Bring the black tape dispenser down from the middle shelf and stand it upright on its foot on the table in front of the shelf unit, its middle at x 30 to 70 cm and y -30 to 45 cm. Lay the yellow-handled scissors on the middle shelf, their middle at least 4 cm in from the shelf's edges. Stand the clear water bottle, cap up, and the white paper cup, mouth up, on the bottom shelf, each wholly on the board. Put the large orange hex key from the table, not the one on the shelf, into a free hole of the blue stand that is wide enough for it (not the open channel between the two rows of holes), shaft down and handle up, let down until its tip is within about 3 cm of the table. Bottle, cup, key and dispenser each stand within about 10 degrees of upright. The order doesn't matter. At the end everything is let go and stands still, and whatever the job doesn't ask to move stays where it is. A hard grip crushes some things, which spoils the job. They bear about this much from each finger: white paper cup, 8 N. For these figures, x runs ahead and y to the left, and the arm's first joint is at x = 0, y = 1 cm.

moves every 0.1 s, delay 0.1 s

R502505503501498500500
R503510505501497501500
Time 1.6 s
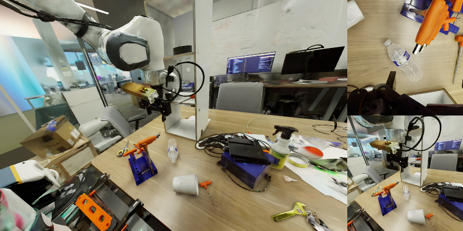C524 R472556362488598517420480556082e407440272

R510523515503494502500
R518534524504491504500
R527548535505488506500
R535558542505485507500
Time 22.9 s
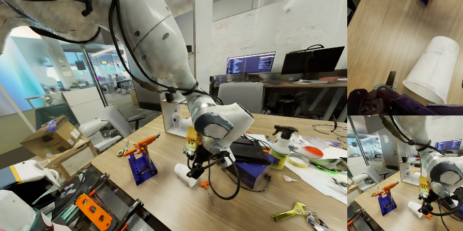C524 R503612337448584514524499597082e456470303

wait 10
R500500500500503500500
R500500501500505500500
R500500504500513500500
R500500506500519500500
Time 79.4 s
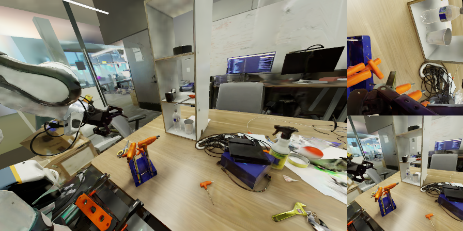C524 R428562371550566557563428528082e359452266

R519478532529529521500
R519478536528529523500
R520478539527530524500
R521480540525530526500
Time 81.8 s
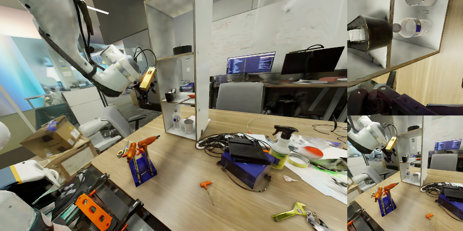C524 R461548423533578553461562432081e419445293

R531480542519532528500
R531479542518532527500e524514518
R530479542517532527500e521515519
R528478540516530525500
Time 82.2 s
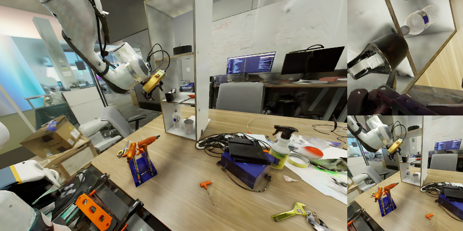C524 R468545432528578556426554461081e427449297

R527478538515528523500
R528478535514527521500
R529478533513526519500
R529478533513525519500
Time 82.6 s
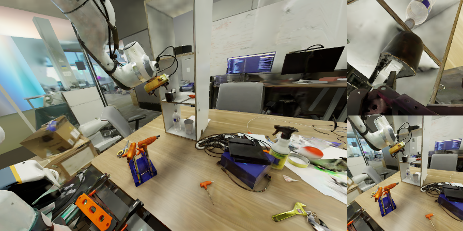C524 R474543441524577559408537490081e432452301

R528478532512524518500
R527478530511522516500
R526478528510520515500
R523479524508517511500
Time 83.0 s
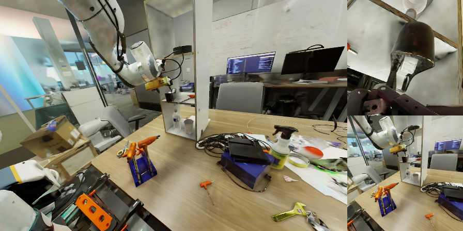C524 R479541447523576561403518514081e436456305

R521480521507514509500
R517481515505510505500
R514482511504506502500
R513483508503504500500
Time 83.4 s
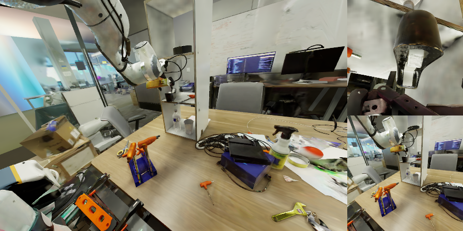C524 R482540452522575562404508525081e437458308

R512483506502503499500
R511483506502503499500
R511483506502503499500
R509485504501503499500
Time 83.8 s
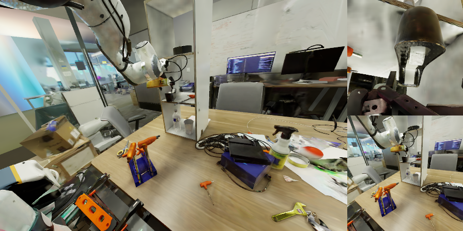C524 R483539452523575563404507527081e438459308

R506490502
R503495500
R501498499
R500500498
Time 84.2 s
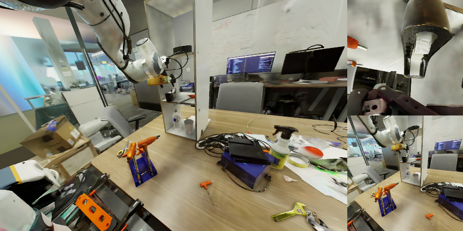C524 R485536454524574563404507529081e437459309

R500501497
R499500498
R499500498
R499500498
R499500498
R499500498
R499500498
R499500498
R501506497500502501500
R503513496500504502500
R505525499500504502500
R505535503501503502500
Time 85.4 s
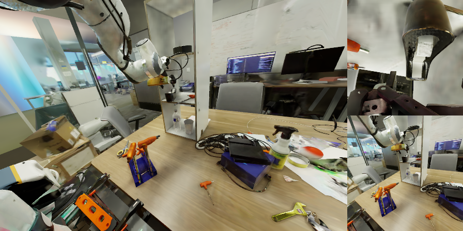C524 R486538453525575562405506531081e437459309

R504538507
R503539512
R503533514503498500500
R502526515503497499500
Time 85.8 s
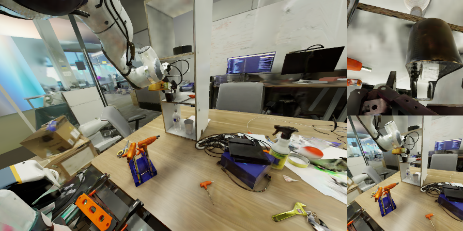C524 R487547452526576559406505535081e437461312

R502515515504497499500
R502507514504498499500
R502503513504498499460
R502502513504498499460
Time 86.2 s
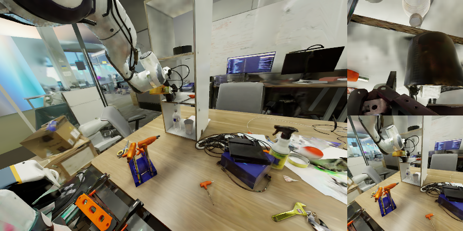C524 R487552452526577559406505534081e438463314

R502502512504498499460
R502503512504498499460
R501504511503498499460
R501504509502498500460
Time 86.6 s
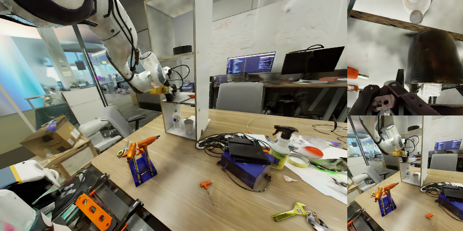C524 R487551453526575561406505534064e439464314

R499500506501499500460
R498495502
R491488491499502500490
R484481481499505500490
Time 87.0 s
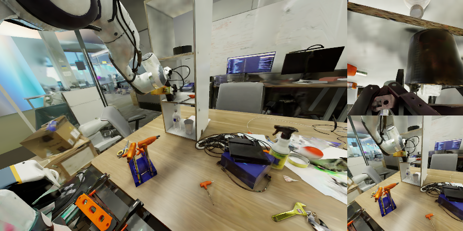C524 R488551455526574562406505533064e439464315

R473476465498509500490
R463471448497513500490
R462469439496514499490
R465469435496514498490
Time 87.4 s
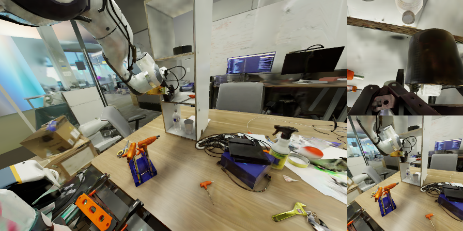C524 R481551452529575560408504539064e434461314

R476472441497512498490
R485477448497510498490
R494481460497508498490
R499484469497506498490
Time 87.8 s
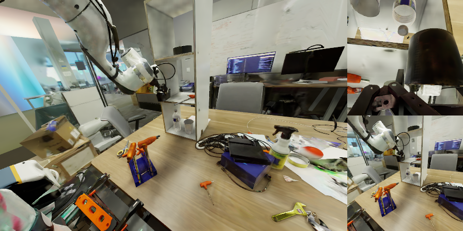C524 R473547442534576556412505546064e424453308

R501485476498504498490
R501485480498503498490
R501485482499503498490
R501485482499503498490
